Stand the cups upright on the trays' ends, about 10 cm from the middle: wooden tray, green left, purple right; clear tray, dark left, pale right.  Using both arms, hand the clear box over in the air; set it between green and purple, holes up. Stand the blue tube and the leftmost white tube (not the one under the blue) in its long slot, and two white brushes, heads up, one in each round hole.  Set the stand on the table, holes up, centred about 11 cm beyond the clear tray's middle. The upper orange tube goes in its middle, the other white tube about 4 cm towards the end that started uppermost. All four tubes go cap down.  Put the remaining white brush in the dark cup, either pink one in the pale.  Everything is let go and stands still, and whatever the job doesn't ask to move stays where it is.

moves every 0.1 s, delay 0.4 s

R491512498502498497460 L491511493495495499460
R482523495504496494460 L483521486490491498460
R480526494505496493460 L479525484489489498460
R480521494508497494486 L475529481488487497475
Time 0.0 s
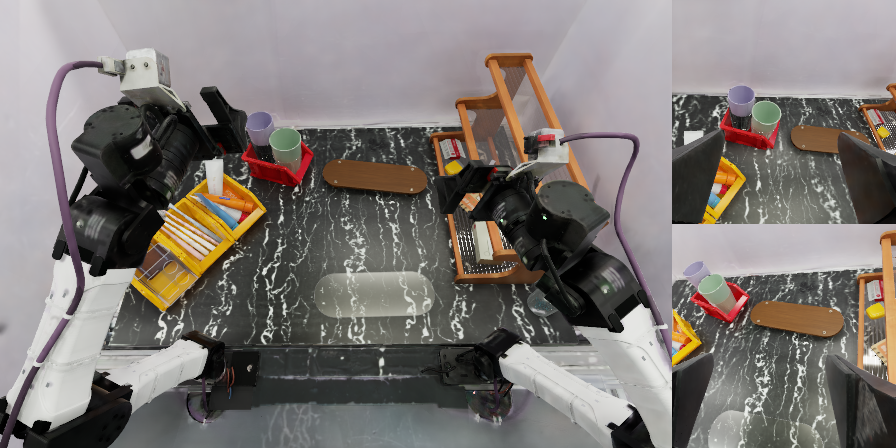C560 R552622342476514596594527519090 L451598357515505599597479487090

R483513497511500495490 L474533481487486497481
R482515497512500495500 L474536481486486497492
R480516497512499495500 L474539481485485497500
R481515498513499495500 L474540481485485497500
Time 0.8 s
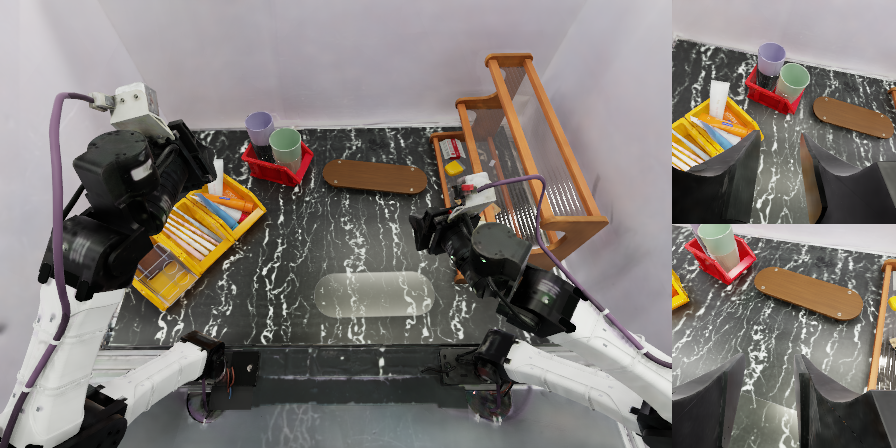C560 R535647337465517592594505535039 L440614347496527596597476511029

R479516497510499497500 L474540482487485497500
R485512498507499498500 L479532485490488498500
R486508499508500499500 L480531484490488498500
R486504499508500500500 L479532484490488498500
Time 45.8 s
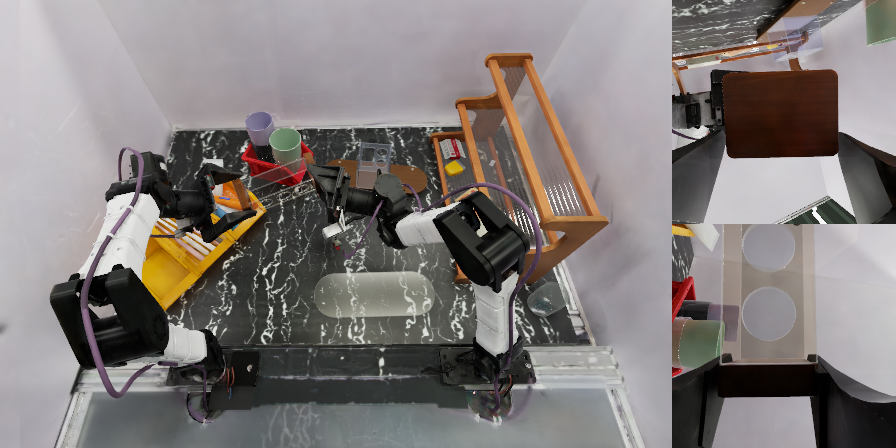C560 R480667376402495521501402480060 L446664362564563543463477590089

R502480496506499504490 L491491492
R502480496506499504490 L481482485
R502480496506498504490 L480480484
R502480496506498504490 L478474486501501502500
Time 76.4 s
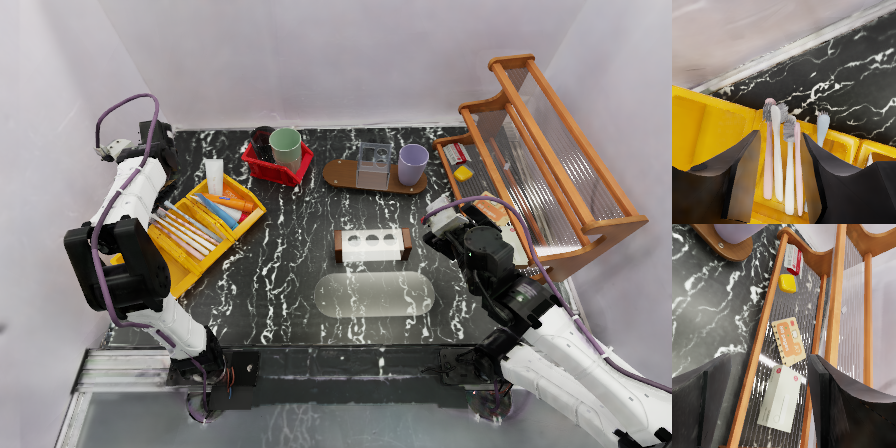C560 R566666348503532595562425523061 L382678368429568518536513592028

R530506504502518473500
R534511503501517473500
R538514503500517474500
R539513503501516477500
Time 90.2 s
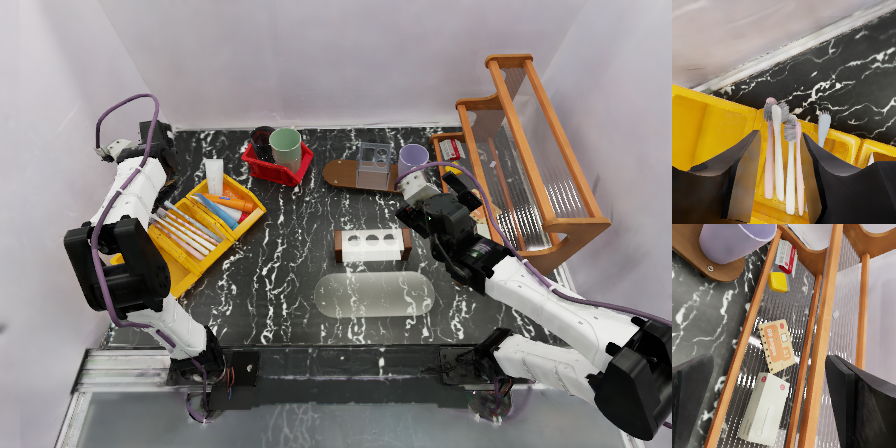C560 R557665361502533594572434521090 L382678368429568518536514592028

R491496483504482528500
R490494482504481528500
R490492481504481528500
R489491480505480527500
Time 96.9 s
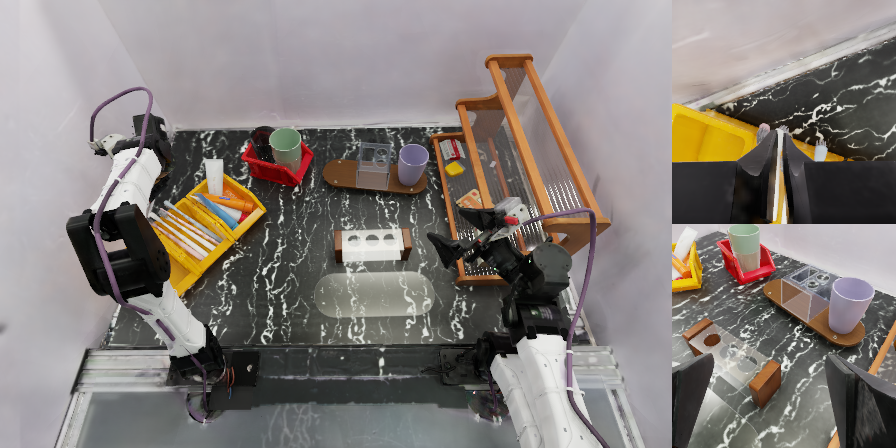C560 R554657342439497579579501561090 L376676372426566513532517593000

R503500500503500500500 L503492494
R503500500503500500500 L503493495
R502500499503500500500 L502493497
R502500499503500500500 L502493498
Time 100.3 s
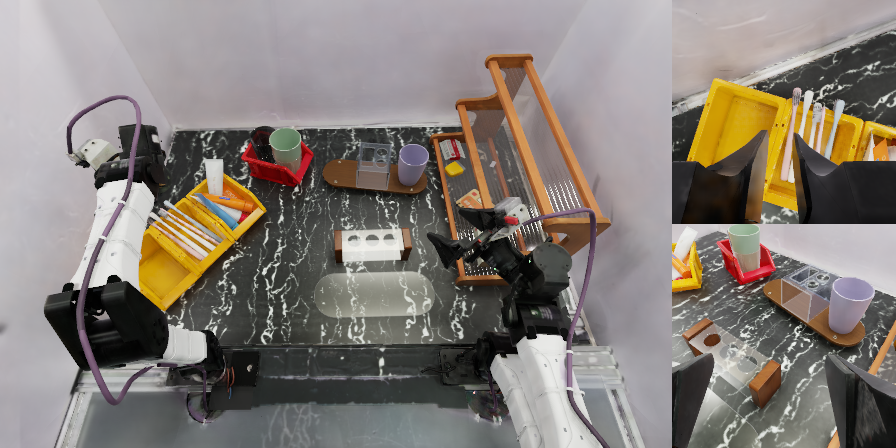C560 R554657342439497579579501561090 L386660356427560531536496593016

R502500499503500500500 L517549528485509475500
R503500500503500500500 L512536520489507480500
R502500500503500500500 L511532515490506482500
R502500500503500500500 L510527511490506484500
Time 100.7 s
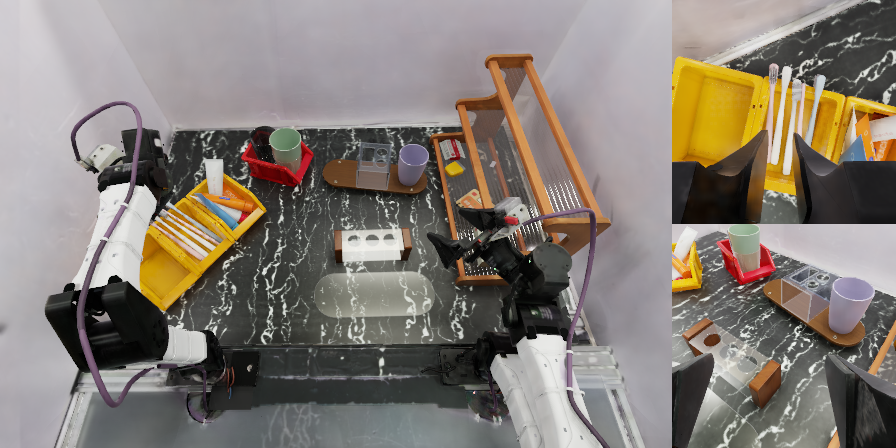C560 R554657342439497579579501561090 L392670360440572533542494590016

R502500499 L509526513490505485500
R503500500503500500500 L507525509491505487500
R503500500 L508524505491505488500
R502500499503500500500 L507521503492505489500
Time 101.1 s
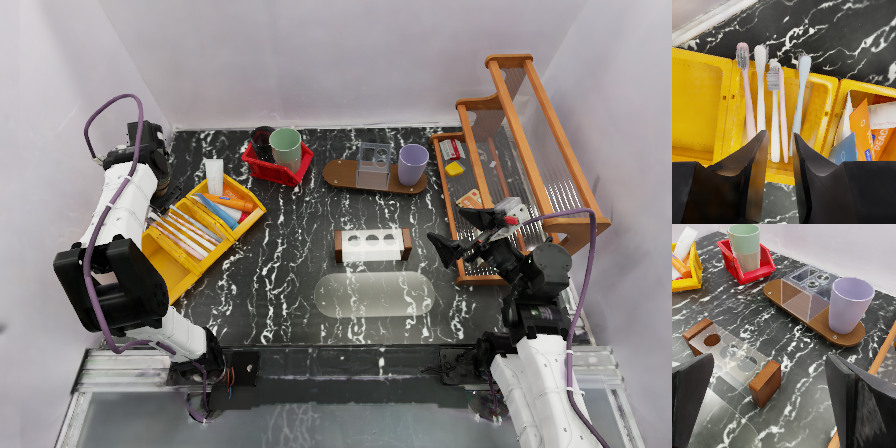C560 R554657342439497579579501561090 L394678367453584528545495589016

R502500499 L505519506493505490500
R502500500503500500500 L505520505493504491500
R502500500503500500500 L504519503493504492500
R503500500503500500500 L504519503494504492500
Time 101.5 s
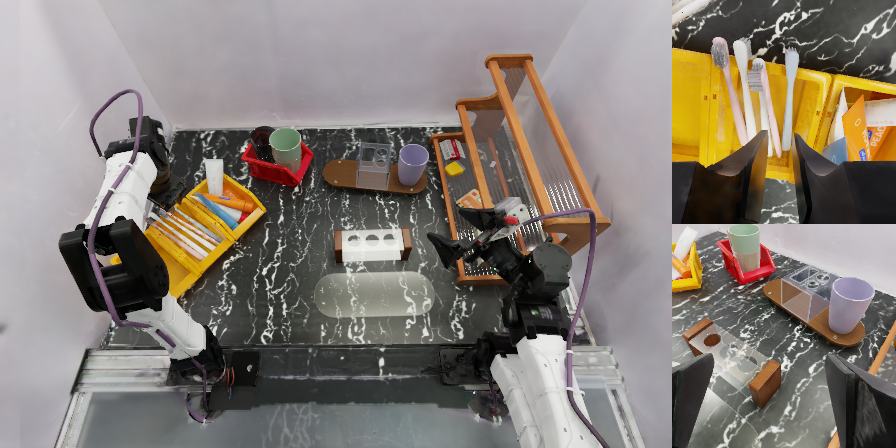C560 R554657342439497579579501561090 L395681369460589524546497589016

R503500500 L504518504494504491500
R502500500503500500500 L504517503494504492500
R502500500 L503516502495504493500
R502500499503500500500 L503514500495504494500
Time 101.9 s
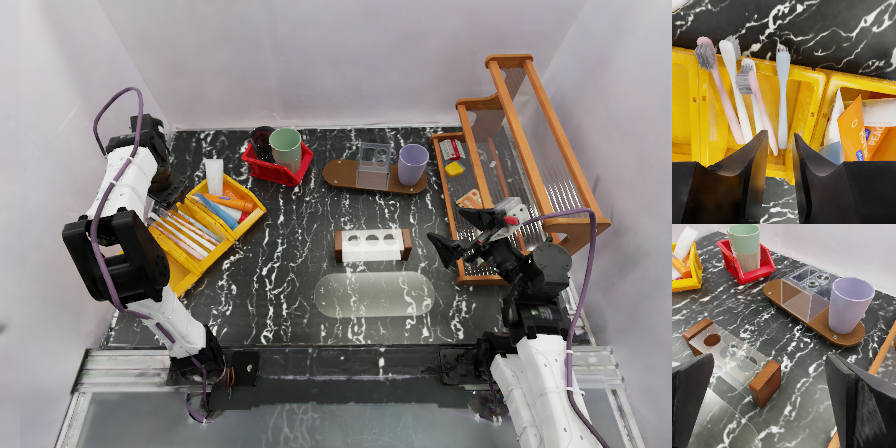C560 R554657342439497579579501561090 L396683370463591521547498588016

R503500500503500500500 L503512499496503494500
R503500500503500500500 L503512499496503494500
R502500499503500500500 L502513499497503495500
R502500499503500500500 L502513500497503495500
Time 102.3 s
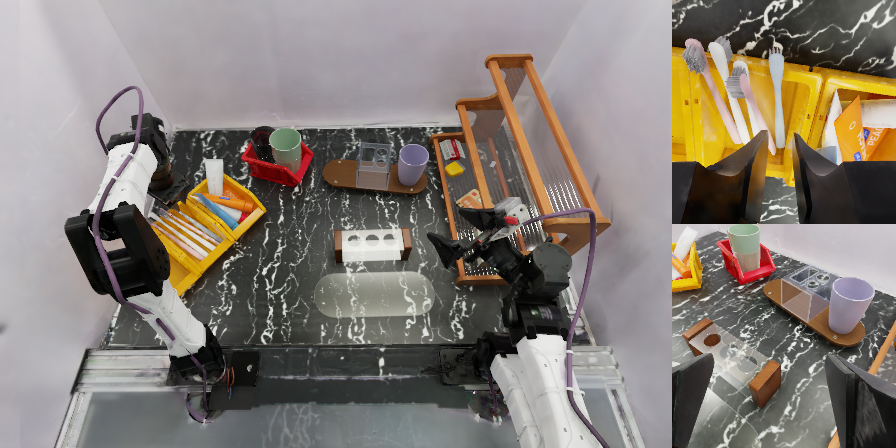C560 R554657342439497579579501561090 L396685371466592520547499588016

R503500500503500500500 L502513500497503495500
R502500500503500500500 L502513500497502495500
R502500499503500500500 L502513500497502495500
R502500499503500500500 L501513500497502495500
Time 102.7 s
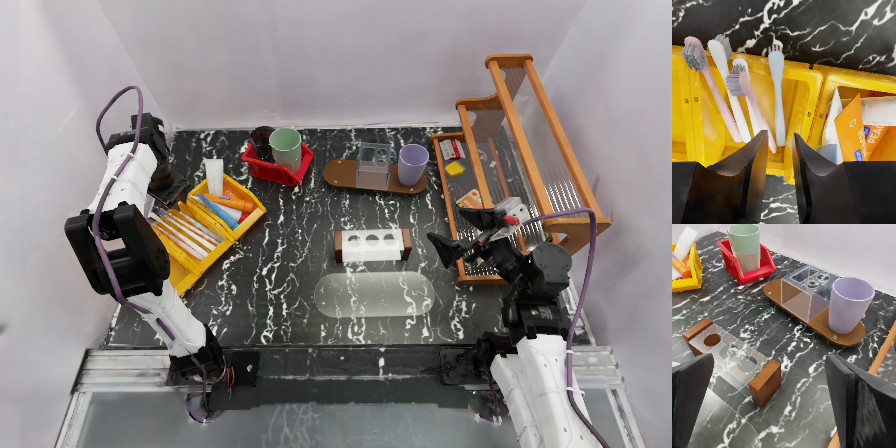C560 R554657342439497579579501561090 L396685371467592520548498588016

R503500500503500500500 L502513500497503495500
R503500500503500500500 L502513500497502495500
R502500500503500500500 L502513500497503495500
R502500500503500500500 L502513500497503495500
R502500499503500500500 L502513500497502495500
R503500500503500500500 L502513500497502495500
R503500500503500500500 L501513500497502495500
R502500500503500500500 L501513500497502495500
R502500499503500500500 L502513500497502495500
R502500499503500500500 L502513500497503495500
R502500500503500500500 L502512500497503495500
R503500500503500500500 L502513500497503495500
R503500500503500500500 L502513500497502495500
R502500500503500500500 L502513500497502495500
R502500499503500500500 L502513500497502496500
R502500499503500500500 L502513500497502496500
R503500500503500500500 L502513500497502495500
R502500500503500500500 L502513500497502495500
R502500499503500500500 L502513500497502495500
R502500500503500500500 L502513500497502495500
R503500500 L502513500497502496500
R503500500503500500500 L501511500497502496500
R502500500503500500500 L501508500498502497500
R502500499503500500500 L501504500499502498500
R503500500 L501503500
R503500500503500500500 L499507501
R502500499503500500500 L497510502499501500500
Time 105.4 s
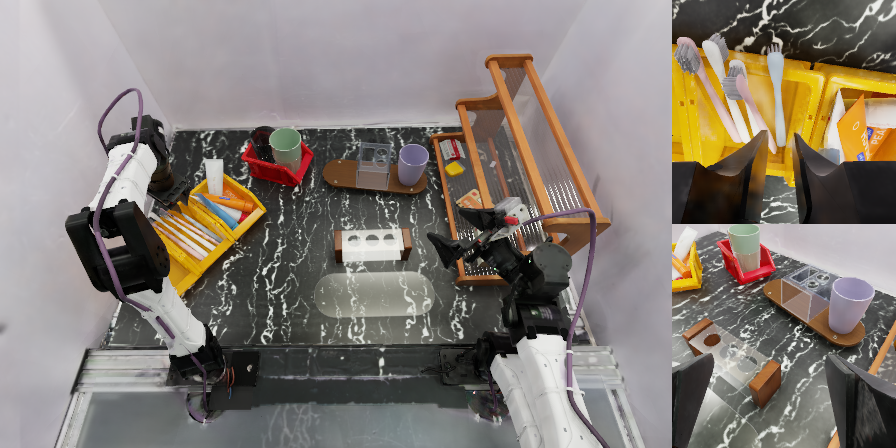C560 R554657342439497579579501561090 L396687371470594518548499588016

R502500499503500500500 L495512503
R502500500503500500500 L494514503500500500500
R503500500503500500500 L494513503
R503500500 L494513503500499500500
R502500499503500500500 L495514503
R502500499503500500500 L495515502
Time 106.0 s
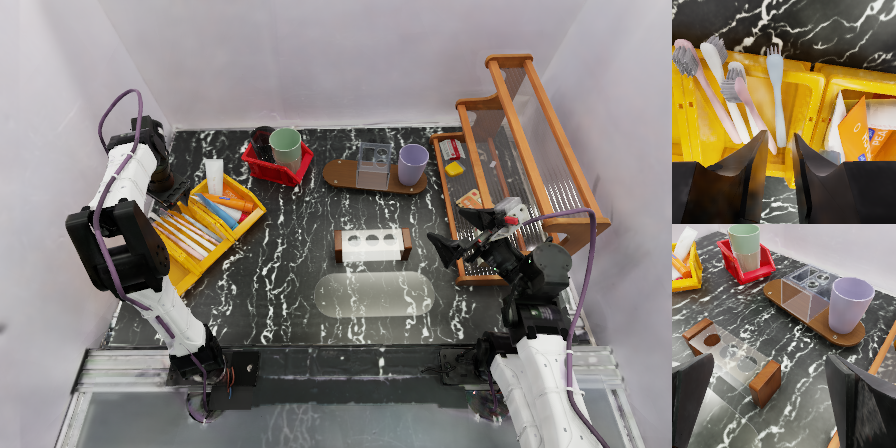C560 R554657342439497579579501561090 L396688372470594518548499588016

R503500500 L496513501
R503500500503500500500 L497511500
R502500500503500500500 L498510500
R502500500503500500500 L499510500
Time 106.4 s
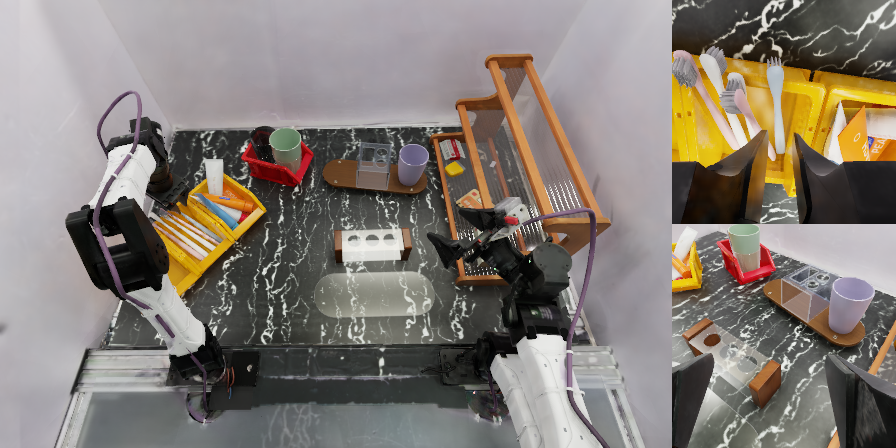C560 R554657342439497579579501561090 L394689372469593518547499588016

R502500500503500500500 L499510499
R503500500503500500500 L499510499
R503500500503500500500 L499510499
R502500499 L499510499
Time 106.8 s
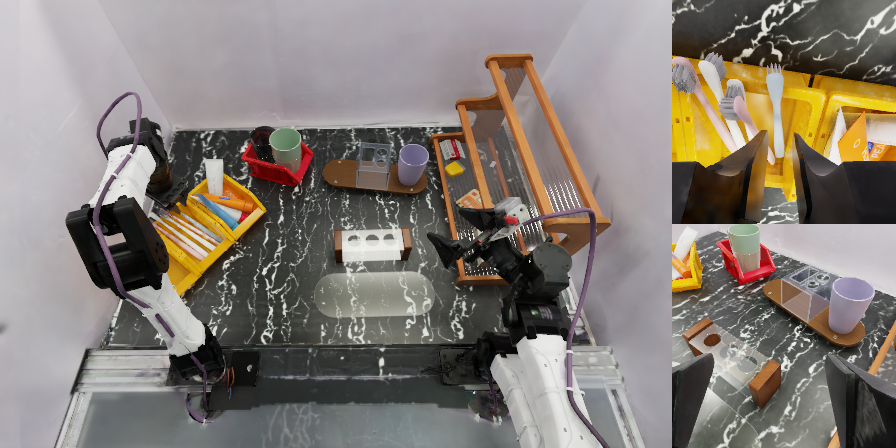C560 R554657342439497579579501561090 L394690373469593518547498588016

R502501499 L499510499
R501501499 L499510499
R501501499 L499509499
R501501499 L500505499
R501501499
R502501499
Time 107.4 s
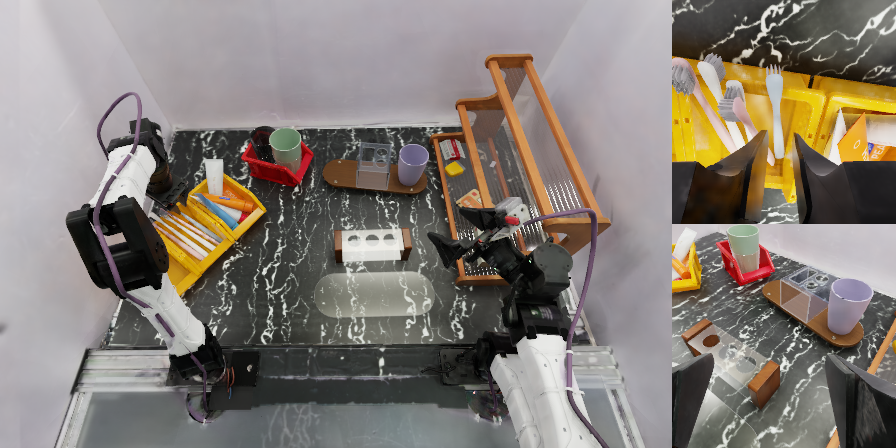C560 R554657342439496580580500561090 L394691373469594518547499588016

R501501499
hold
hold
hold
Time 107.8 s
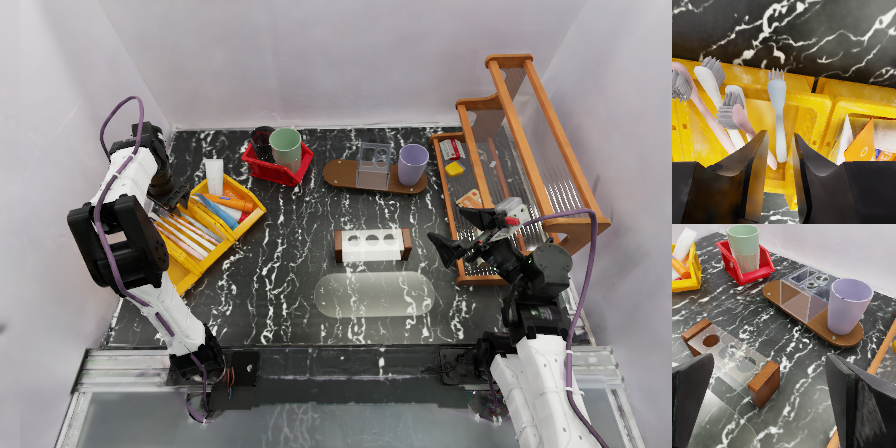C560 R554658342439496579579500561090 L393693372469594517547499588016

hold
hold
hold
hold
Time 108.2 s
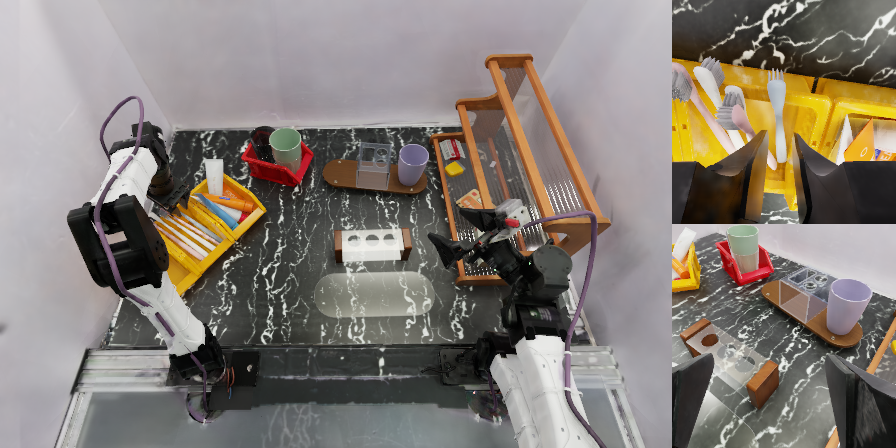C560 R554658342439495579580499561090 L393693372469594517547499588016

hold
hold
hold
L498506502500500501500
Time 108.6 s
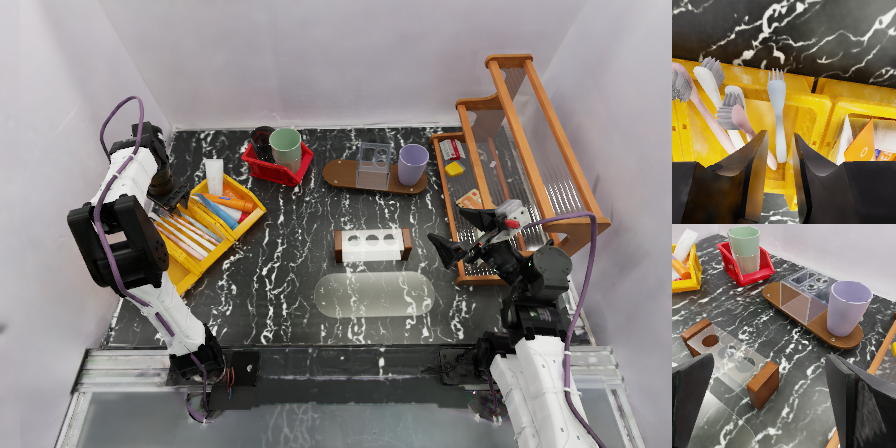C560 R554657342439495579579499561090 L393693372469594517547499588016

L496514503
L495517504
L494517505
L494513505
L494510504
L495508503
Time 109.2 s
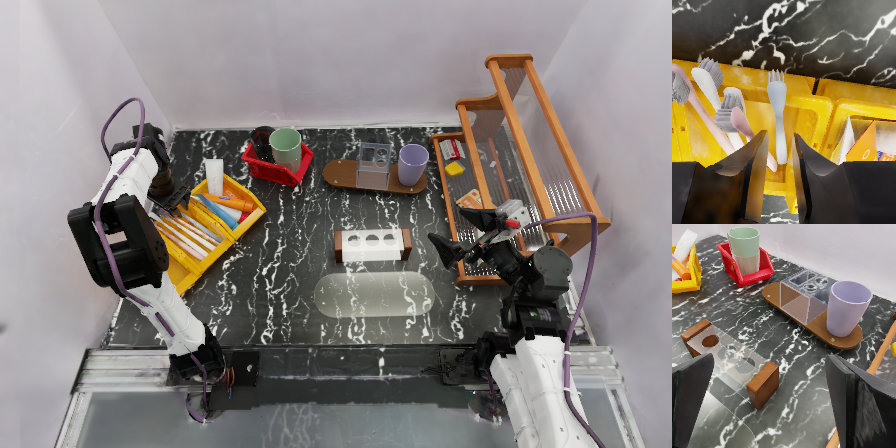C560 R554657342439495579579499561090 L394695372470594517548500588016

L496507502
L496507502
L497507501
L497507501498499501484
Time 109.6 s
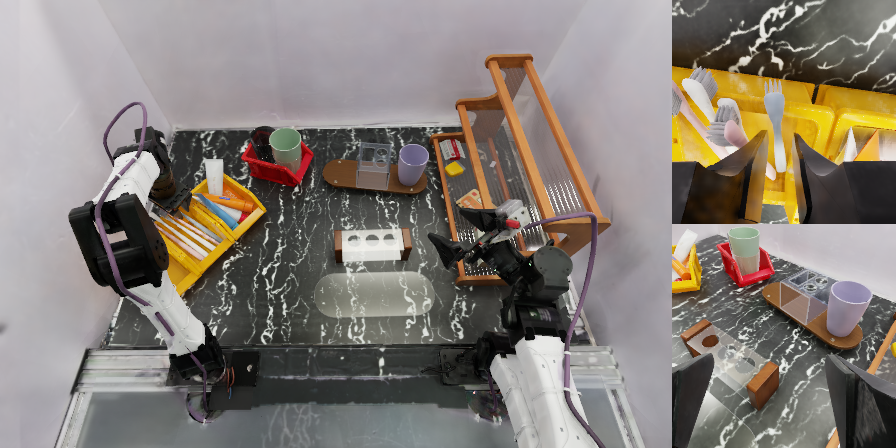C560 R554657342439495579579499561090 L393696373469593518548499588016

L497506501498499501484
L497507501498499501491
L497506501499499501494
L497506501499499501494
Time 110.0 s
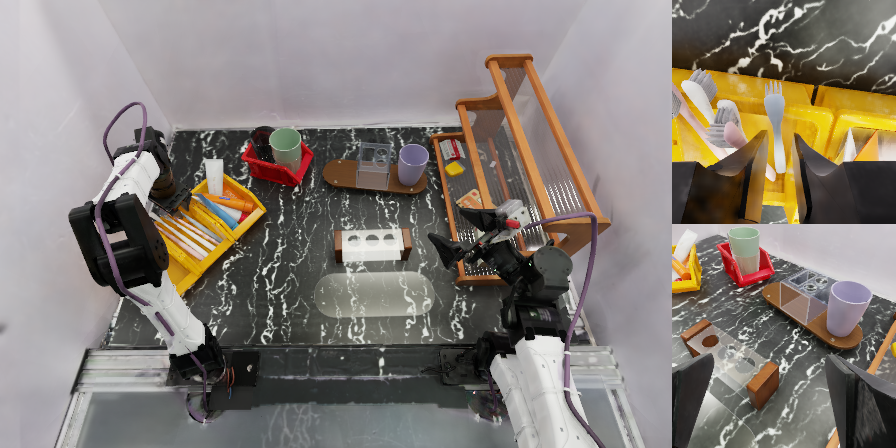C560 R554657342439495579579499561090 L393696373469593518548499588008

L497506501499499501494
L495495502
L494484504
L494473504
L494463504
L495460500
L497462497497499500494
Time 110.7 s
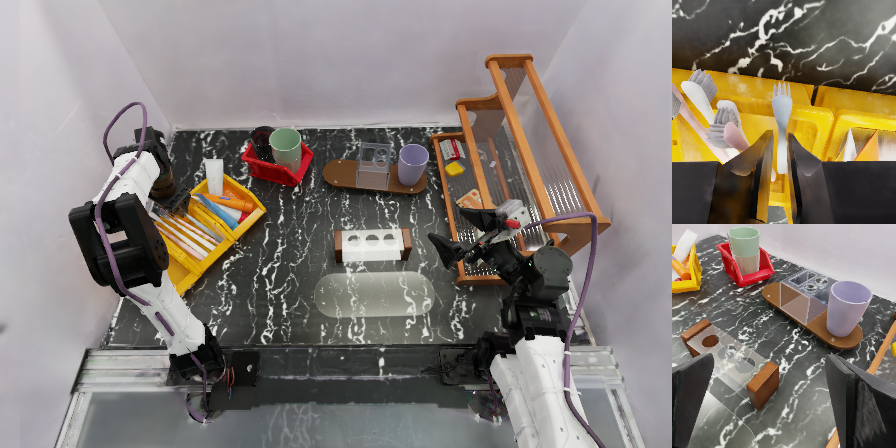C560 R554657342439495579579499561090 L393696373469593518548499588007

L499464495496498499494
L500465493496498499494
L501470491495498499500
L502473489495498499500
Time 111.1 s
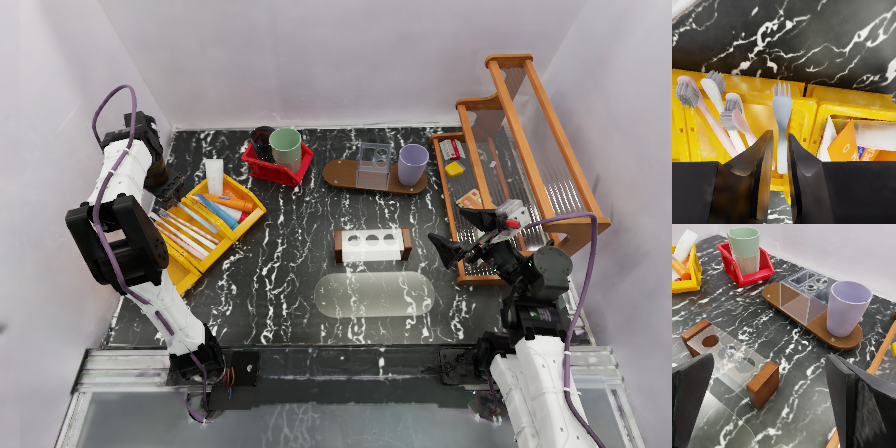C560 R554657342439495579579499561090 L391684376468592520548498587007

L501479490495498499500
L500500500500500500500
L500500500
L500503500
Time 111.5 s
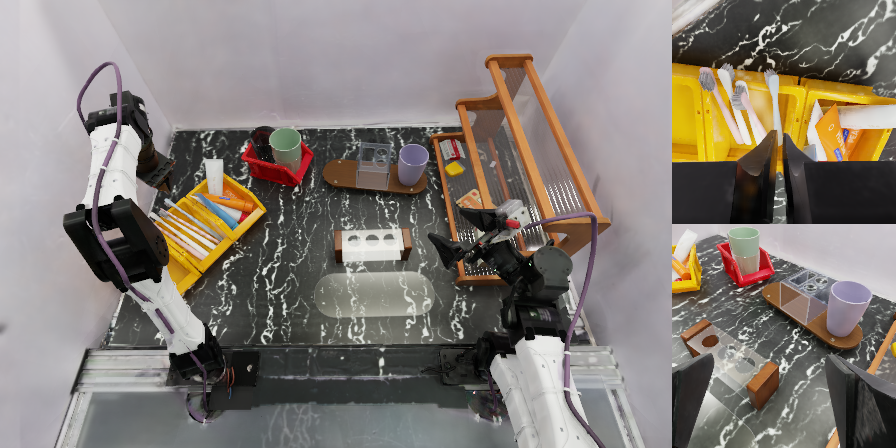C560 R554657342439495579579499561090 L391673377467592521548497587000

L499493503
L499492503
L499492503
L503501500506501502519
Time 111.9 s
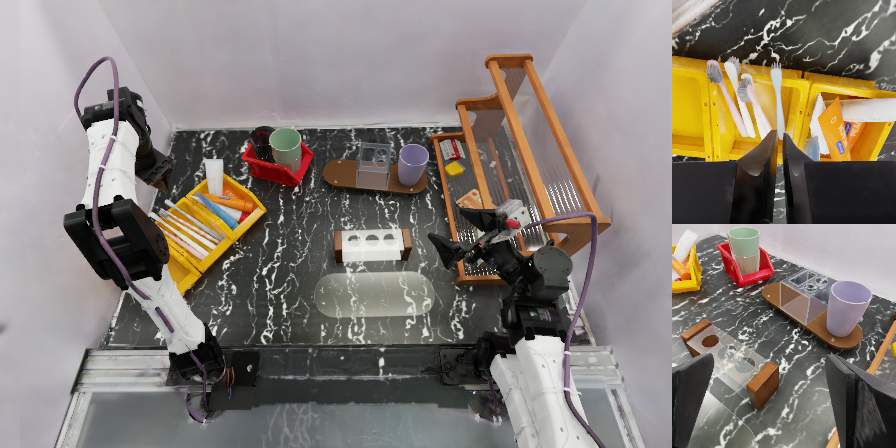C560 R554657342439495579579499561090 L391673375468593519548499587000

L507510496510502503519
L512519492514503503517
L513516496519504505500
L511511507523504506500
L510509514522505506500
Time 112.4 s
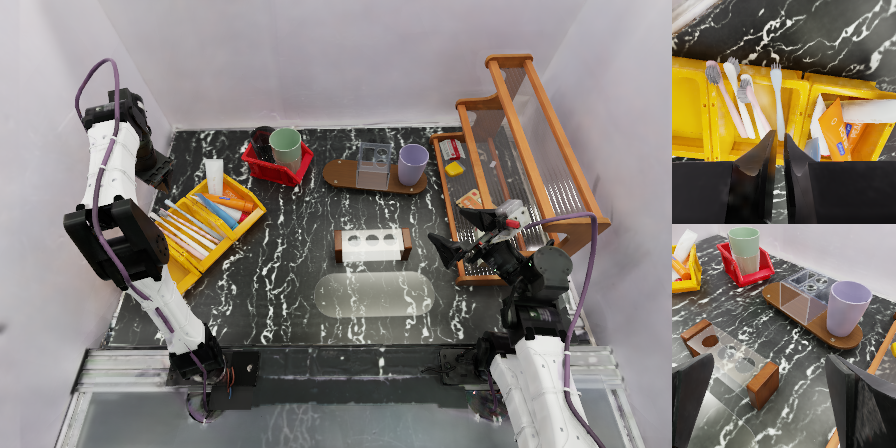C560 R554657342439495579579499561090 L392677373468593518548499587017

L507507518520504505500
L502505521516503503500
L499502522512503502500
L498499521510502502500
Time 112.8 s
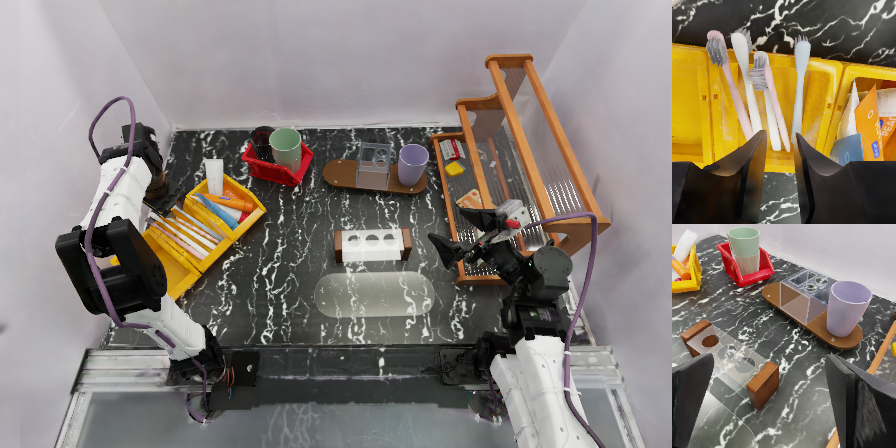C560 R554657342439495579579499561090 L396686366466590528551492586018

L497500518508502502500
L498503512505501501500
L498504510503501501500
L498505511503501500500
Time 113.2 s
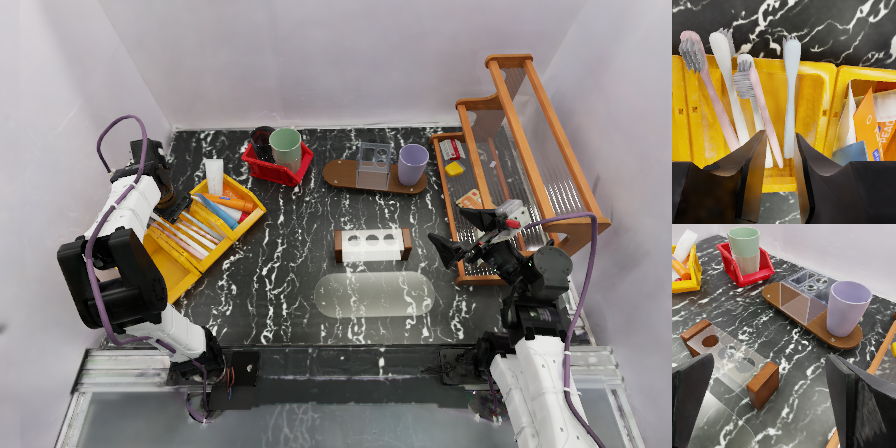C560 R554657342439495579579499561090 L396689369465585538552484584018

L497508510
L498508508
L499506507
L499502506
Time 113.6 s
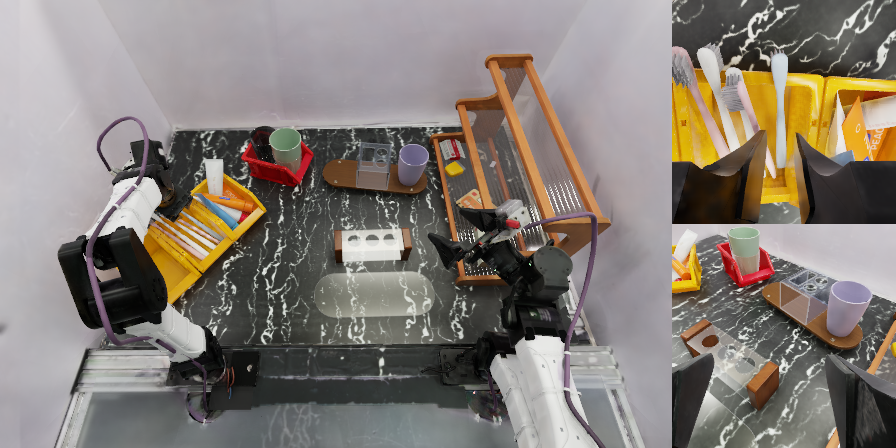C560 R554657342439495579579499561090 L396690371464584541553482583018

L499501506
L499502505
L499501505
L499502505
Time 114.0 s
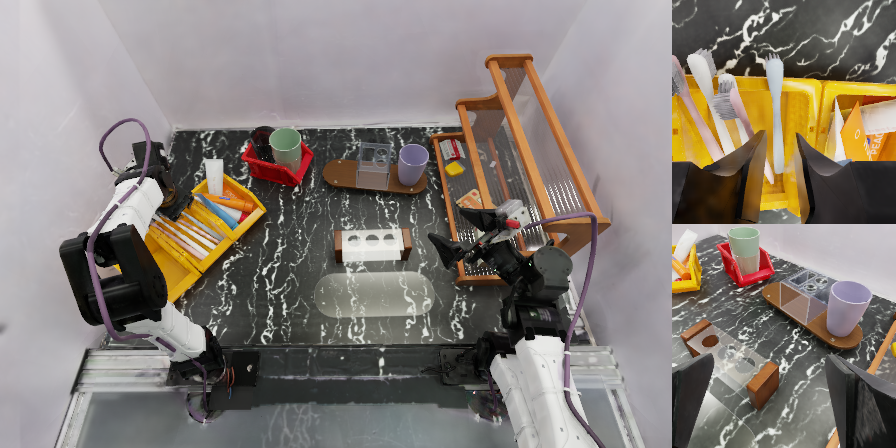C560 R554657342439495579579499561090 L396692372464584541553482583018

L499502504
L499502504
L499502504
L499502504
L499502504
L499502504
L499501503
L499499502
L499498501
L499498501
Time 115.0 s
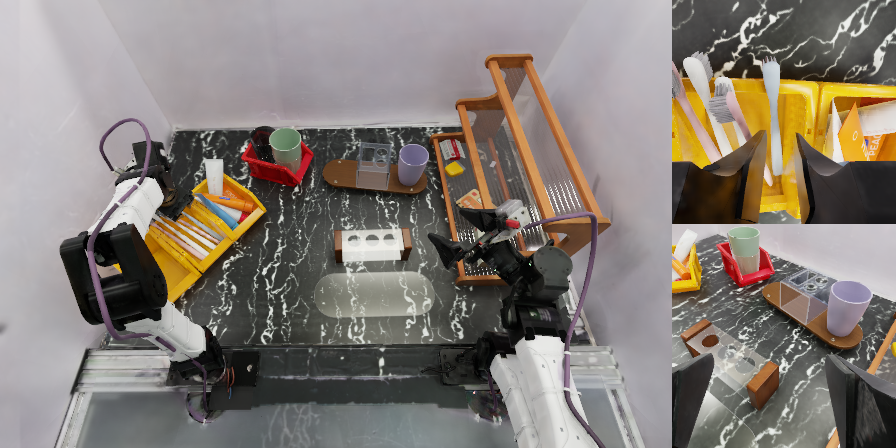C560 R554657342439495579579499561090 L396692373465584542554482582018

L499498501
L500498501
hold
L500498501
L500498501
L500498501
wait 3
L498503503
L497506504500500501500
L496509505
L495511504
L496509502
L495509501
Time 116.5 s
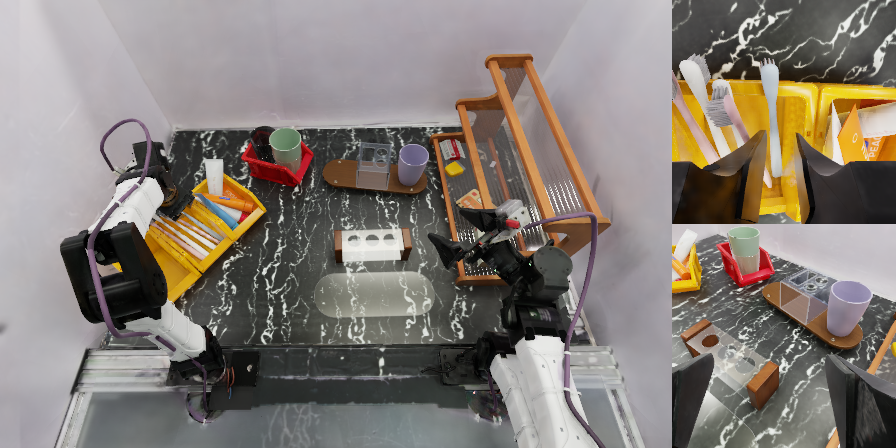C560 R554657342439495579579499561090 L395692373465584542554481582018

L496510501499499501500
L496512501
L497511499
L497511499
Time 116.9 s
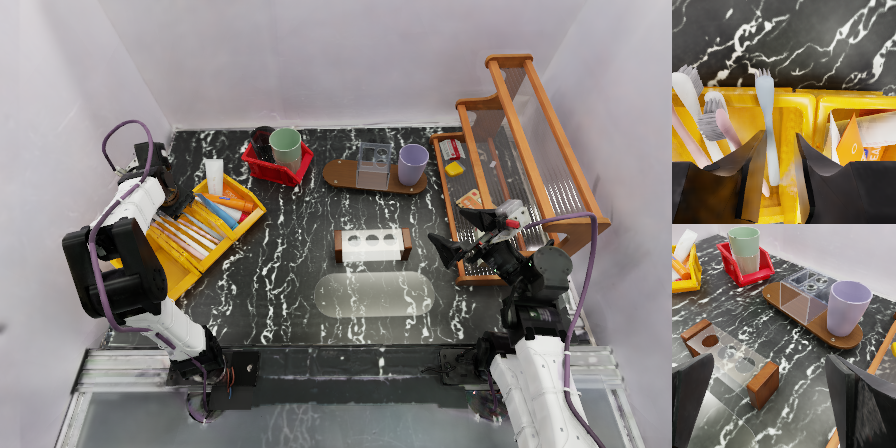C560 R554657342439495579579499561090 L395694375465583543554481582018

L497511499
L497511499
L497511499
L497511499
L498510498
L498511497
L498510497
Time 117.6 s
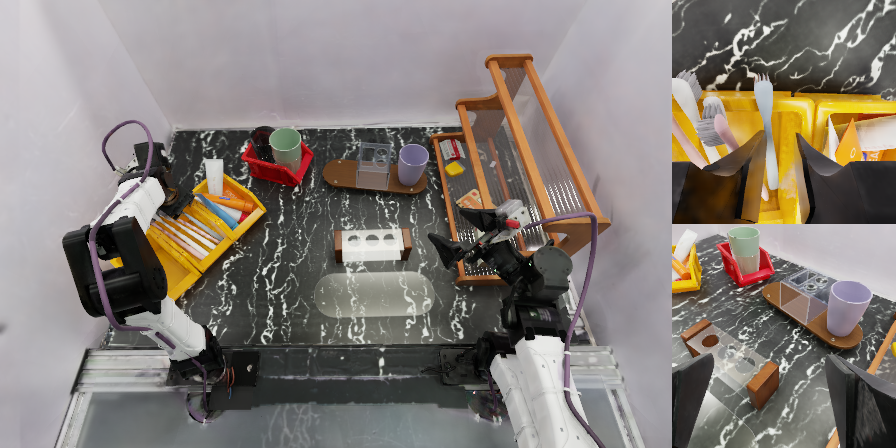C560 R554657342439495579579499561090 L394694376464583543554481582018

L498510497
L497508496497499500505
L497505494497499500505
L497506494
L498506495
L498505495
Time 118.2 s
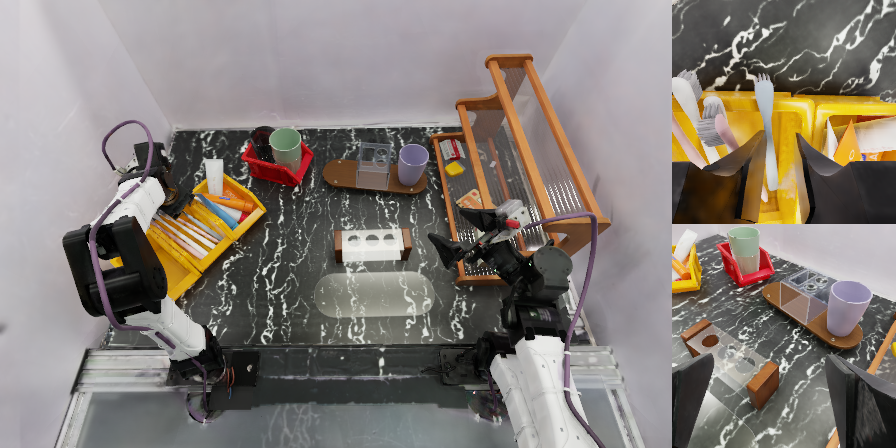C560 R554657342439495579579499561090 L394694376464583543554481582019

L498505495
L498505495
L498505495
L498505495
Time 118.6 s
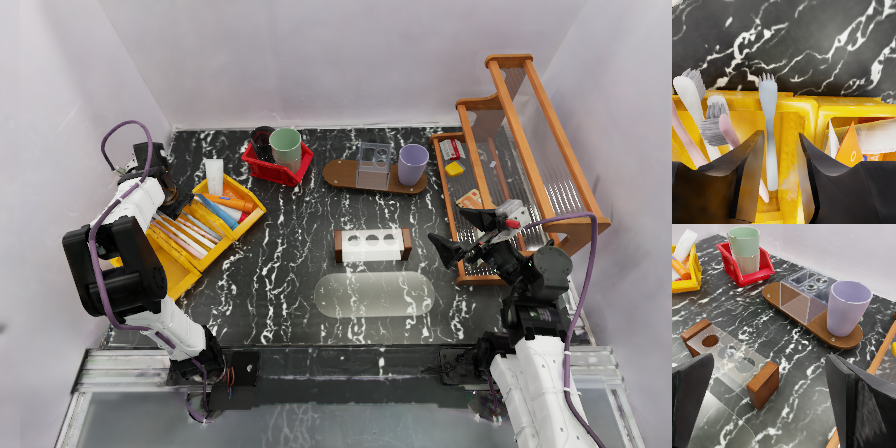C560 R554657342439495579579499561090 L394695376464583543554481582022

L498505495
L499505495
L499505495
L501501494
L503497492
L504494490
L505492489
L505492490498500500495
L504490493499500501495
L503489496
L503488497
L503488498
L502488498
L502488498
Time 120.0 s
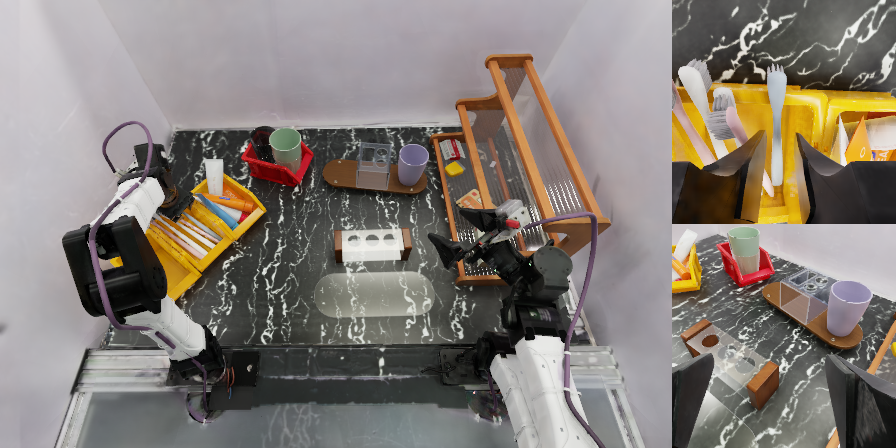C560 R554657342439495579579499561090 L394696374465585540554483583019

L502488498
L502488498
L502488498
L502488498
L502488499
L502490499
L501494500
L501498501
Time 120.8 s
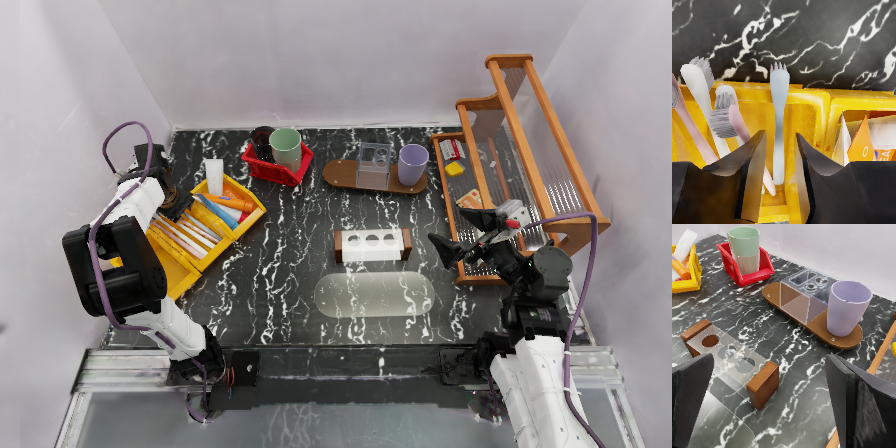C560 R554657342439495579579499561090 L394695373464585540553484583019

L502499501
L501498501
L501498501
L502498501
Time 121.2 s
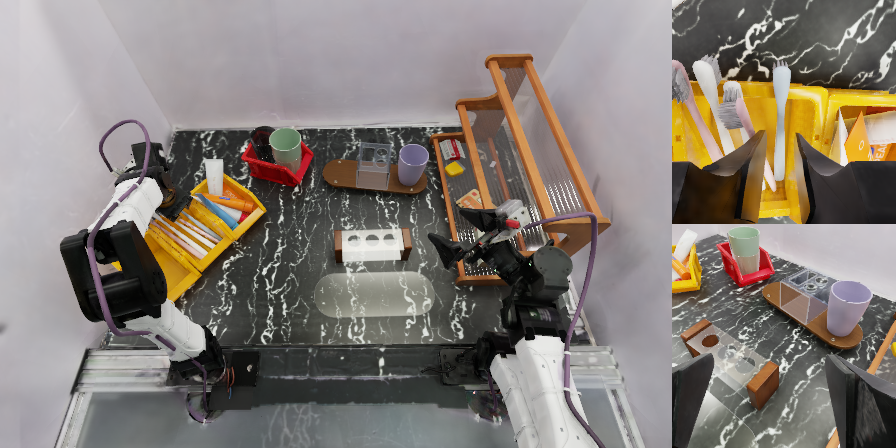C560 R554657342439495579579499561090 L394693372463584540554484583019

L502498502
L501498502
L501498502
L501498502
L502498502
L501498502
L501498502
L501498502
L501498502
L502498502
L502498502
L501498502
L501498502
L501498502
L500502504
L499505506501502500500
L498507507
L497509508
L497512509501503500500
L498515509501503500500
L498517509500504499500
L499516507500503499500
L499513507500503498500
L499510506
